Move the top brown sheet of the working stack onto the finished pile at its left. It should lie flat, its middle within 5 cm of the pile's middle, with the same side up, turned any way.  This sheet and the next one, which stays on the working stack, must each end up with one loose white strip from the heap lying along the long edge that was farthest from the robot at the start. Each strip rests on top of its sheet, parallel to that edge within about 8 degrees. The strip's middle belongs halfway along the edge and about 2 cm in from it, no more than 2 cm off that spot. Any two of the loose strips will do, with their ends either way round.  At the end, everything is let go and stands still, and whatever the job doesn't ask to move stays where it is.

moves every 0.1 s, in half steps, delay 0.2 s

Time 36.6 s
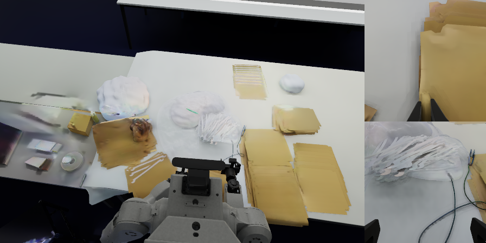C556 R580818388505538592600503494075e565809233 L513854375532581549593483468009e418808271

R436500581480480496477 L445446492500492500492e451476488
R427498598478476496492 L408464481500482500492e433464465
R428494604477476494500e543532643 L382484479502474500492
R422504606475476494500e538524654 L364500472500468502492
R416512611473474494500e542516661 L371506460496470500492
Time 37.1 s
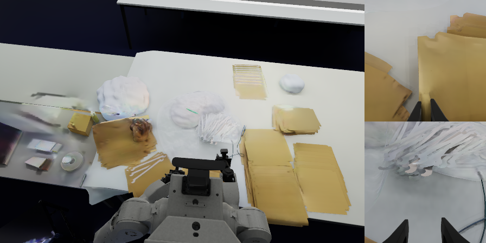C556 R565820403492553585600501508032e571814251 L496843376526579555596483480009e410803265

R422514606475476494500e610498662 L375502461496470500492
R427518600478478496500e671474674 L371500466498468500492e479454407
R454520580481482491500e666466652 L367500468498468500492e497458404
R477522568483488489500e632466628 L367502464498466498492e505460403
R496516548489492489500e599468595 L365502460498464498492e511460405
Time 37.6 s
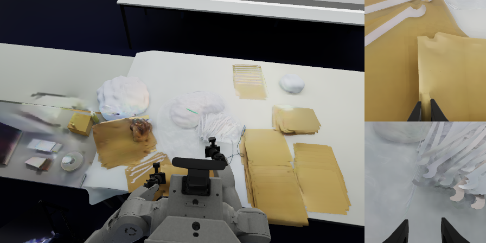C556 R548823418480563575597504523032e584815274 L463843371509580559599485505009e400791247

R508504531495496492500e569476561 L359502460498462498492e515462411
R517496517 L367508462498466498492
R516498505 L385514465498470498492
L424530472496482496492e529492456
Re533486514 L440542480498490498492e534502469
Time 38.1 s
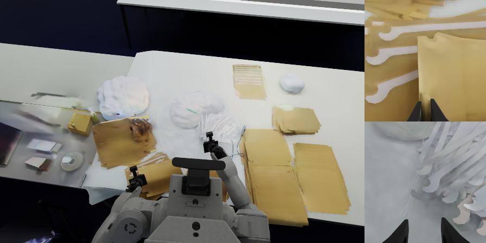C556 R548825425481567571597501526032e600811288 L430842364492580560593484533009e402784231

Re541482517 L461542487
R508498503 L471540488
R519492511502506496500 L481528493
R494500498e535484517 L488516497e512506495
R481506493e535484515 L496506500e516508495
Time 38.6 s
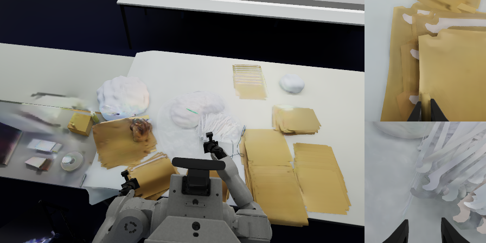C556 R550824425483567572597499524032e604809289 L420851361491581558591483538009e405783226

hold
R525494510502504496500
R496502498
R487508493
R498504496
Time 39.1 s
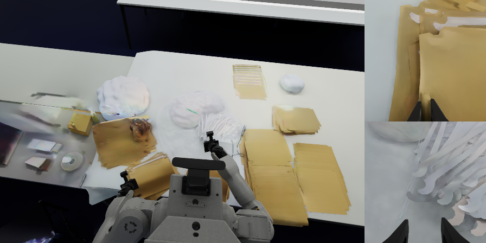C556 R548824425480568571597501526032e607808291 L419852361490581558591484537009e406783225

hold
hold
hold
hold
hold
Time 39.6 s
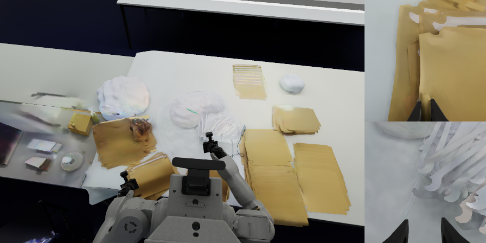C556 R547825424480568571597501526032e606808292 L419852361491581558591484537009e406784225

R501502510500508500500 L500498500500500500524
R504504522498514502500 L500496500500500500524
R497508542494526506500e448514532 L500486498500500498520
R494508557495536510500e427514546 L500476498
R495504573497540510500 L494448496502500502500e521498480
R493504573495540510500 L491430487502500504500e524492470
R489510573493542513500 L471414466511500511500
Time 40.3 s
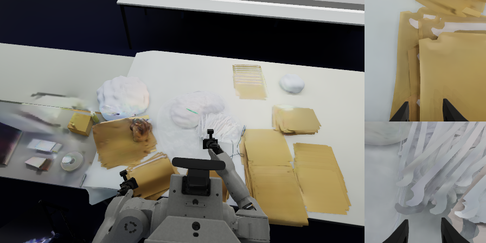C556 R552828434497570571600504500032e595810298 L419847362491581559592484537032e407782223

R488510575493544513500 L456408447517502517500
R490508577493546513500e377488573 L454426443513502517500e530440418
R490508579493546513500e378476579 L462440451511502515500e551462428
R488506581493546513500e380464585 L483470467506498506500
R488508581495546512500e374452588 L505498482
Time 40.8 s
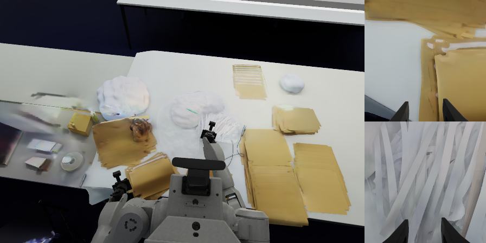C556 R555831451517575564593510464032e570809312 L409827354482571568594491534032e411775212

R483520561497532508500e407458567 L504502498e546524495
R481534544496520506500e439466549 Le554532498
R482538521496508504500
R492540507 L504502498
R504530502 Le534518499
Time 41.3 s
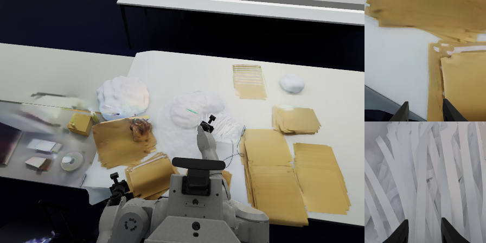C556 R553837464528578556581513442032e553802325 L409826353482571568593489535032e421777207

R504520502 Le544524501
R504514500
R502512498
R502510496
R502510496
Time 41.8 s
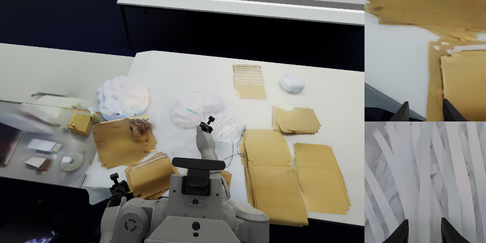C556 R554840464528578556580513442032e552801326 L409827352482571568593490535032e426779207

R502508496
R502510496
R502508498
R502508498
R502506498
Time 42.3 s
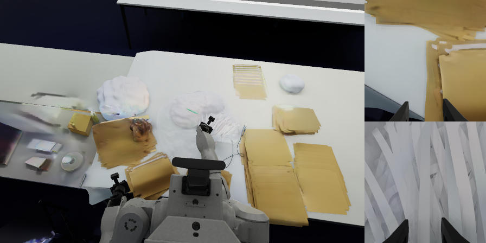C556 R554840465528578557580513442032e552801326 L410827352483572568593490534032e426779207

R502506498
R502506498
R502504498
R502504498
R502504498
R502504498
R500504498
R500504498
R500504498
R502504498
R502504498
R500504498500500500495
R500504498500500500495
R500504498500500500493
R498502496500498500493
R496504496500498500493
R496502498500500502493
R496502498498500502493
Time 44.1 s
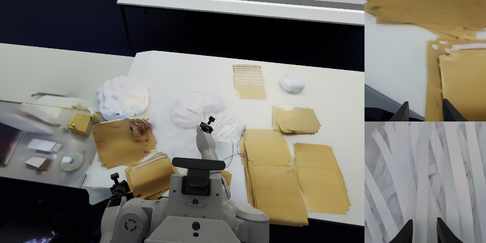C556 R554840465528577557581513442022e553802326 L410827352483572568593490534032e426779207

R494502498498500502493
R496502498498500500493
R496502496498500500494
R498502496498500500495
R498504496498500500495
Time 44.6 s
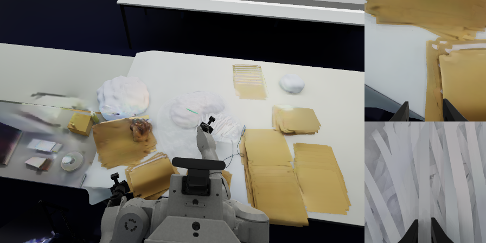C556 R554840465528577557580514442011e553802326 L410827352483572568593490534032e426779207

R500502498500500500495
R500502498500500500495
R500502498500500500506
hold
hold
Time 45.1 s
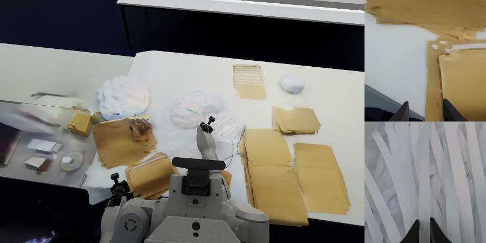C556 R554840465528577557580514442010e553802326 L410827352483572568593490534032e426779207

hold
R500494502500500500504
R500484506
R501460510504492496500
R501434514512486493500
R505430484518470493500
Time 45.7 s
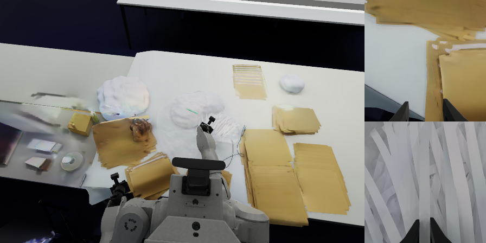C556 R554840464527578556581512443010e555803323 L410827352483572568593490534032e426779207

R516434453521456492500e580548418
R532460421517450491500e615550397
R539484405511448491500
R531480399509442491500e677518402
R522468394512436493500e706494406
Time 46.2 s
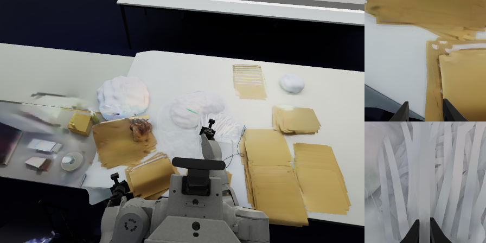C556 R554835450509573568596512474010e570810310 L410827352483572568593490534032e426779207

R517464384514428493500e738468408
R520470364514418493500e770438406
R520480342512408493500e794406404
R519488320512398493500e812374404
R515494302512388493500e820344408
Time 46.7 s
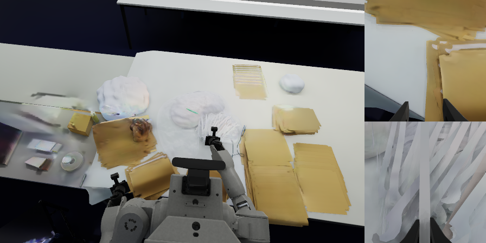C556 R557834437491570571599510503010e596810297 L410827352483572568593490534032e426779207

R516502282510378493500e820318412
R518512264508368493500e813298416
R521524246508358493500e799284419
R524534227506350494500e781276425
R528544211504342494500e760276430
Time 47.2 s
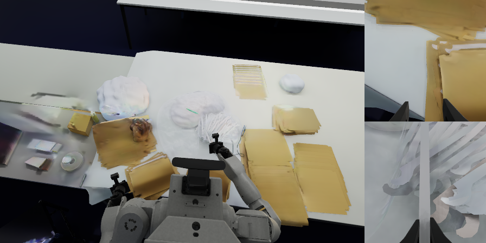C556 R557834424471566569594508532010e620801289 L410827352483572568593490534032e426779207

R534554199502336494500e732282436
R541564190499334492500e704296443
R545576216499350492500e665328452
R547584246497368492500e627362458
R550584288497392490500e592398467
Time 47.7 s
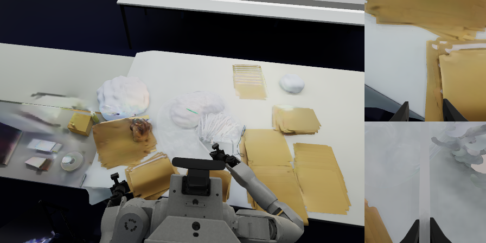C556 R556840404445563554573505568010e641786284 L410827352483572568593490534032e426779207

R548578342495422490500e556434478
R540550417497460492500e527466490
R513508491504490498500
R500500500500500500500
R500500500500500500500
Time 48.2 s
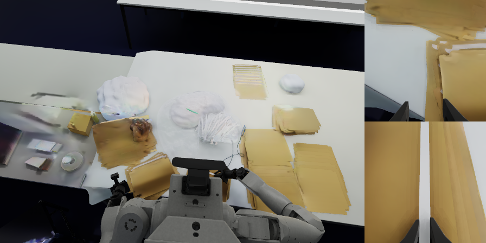C556 R563854376429567523537507593010e653774279 L410827352483572568593490534032e426779207

hold
R498496502504494498500
R498496502504494498500
R498494502504494498521
R496492502502496498521
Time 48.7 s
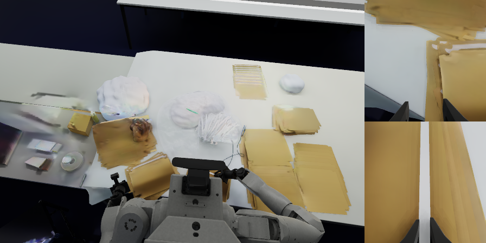C556 R563854376429566523538508592010e653774278 L410827352483572568593490534032e426779207

R494480500500498500515
R492468497
R483442519502510502500
R477422546504524502500
R465418571506534502500
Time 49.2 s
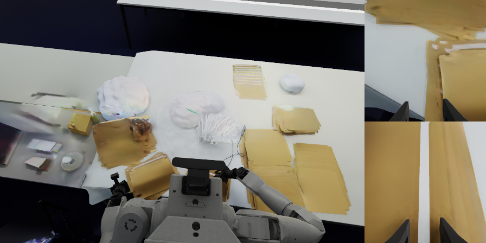C556 R563852376432569524540508591029e652775279 L410827352483572568593490534032e426779207

R458428579506540502500
R446434580506544504500
R437436573506542506500
R437436573504542506500
R442436577504542506500e401590519
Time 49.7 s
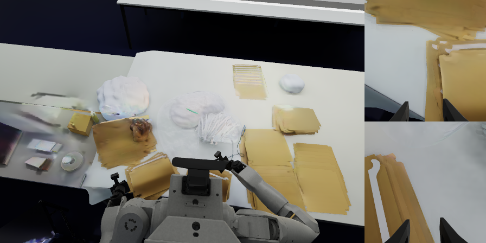C556 R558837396450570550572503569029e645782280 L410827352483572568593490534032e426779207

R446436580506546506500e388592524
R446440580508550503500e372592530
R446446580506554504500e358590535
R446448582506556504500e343586540
R450454584506560504500e331580545
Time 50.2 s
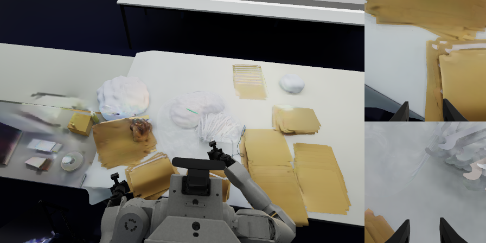C556 R551829411471570566591500540029e625799284 L410827352483572568593490534032e426779207

R459456589508566503500e317572550
R465464593506570506500e308562555
R469472597505574508500e294552560
R484482607503576512500e287540568
R497490619501580516500e279526579
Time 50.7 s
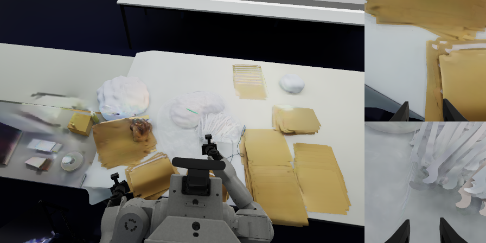C556 R547826423495568573600498509029e601810290 L410827352483572568593490534032e426779207

R514502631500582520500e278510593
R527512640498584524500e279492607
R535522646498584526500e289474622
R539530649496584528500e300456637
R528540626496570524500e335454621
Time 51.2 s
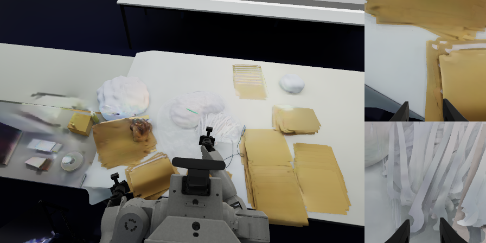C556 R552828440517568571596504473029e575812301 L410827352483572568593490534032e426779207

R514550601498554522500e369456600
R497552570499536516500e405464569
R487544541501518510500e443478540
R487520519502504506500
R497506508
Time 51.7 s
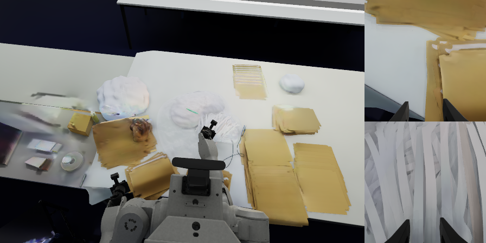C556 R557839456532572561582511444029e555808315 L410827352483572568593490534032e426779207

R502502506
R504500506
R506498506
R504498506
R504498506
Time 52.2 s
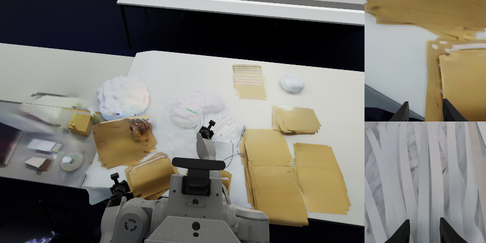C556 R556839457531572562582512445029e553807316 L410827352483572568593490534032e426779207

R504498506
R504498504
R504498502
R504498500
R504498500
hold
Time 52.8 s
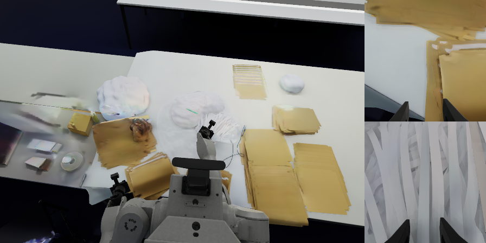C556 R556839458530572563582514445029e553807316 L410827352483572568593490534032e426779207

hold
R492500501500498500495
R480500500500496500495
R482500499500496500495
R488500499500498500493
R488502499498498500495
R488502499498498500493
R488502499498498502493
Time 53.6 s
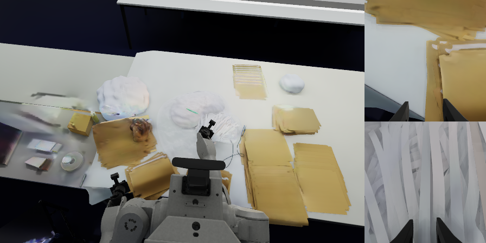C556 R555839458530571563582514445021e553807316 L410827352483572568593490534032e426779207

R488502499500498502493
R494502496500498500494
R496504496498498500495
R496502496498498500495
R498502498500500500495
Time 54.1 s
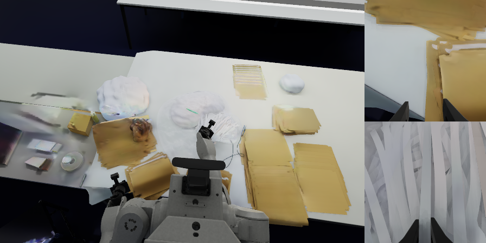C556 R555839458530572563583514446011e553807316 L410827352483572568593490534032e426779207

R500502500500500500495
R500502500500500500495
R498500500500500500506
hold
R500492504500500500504
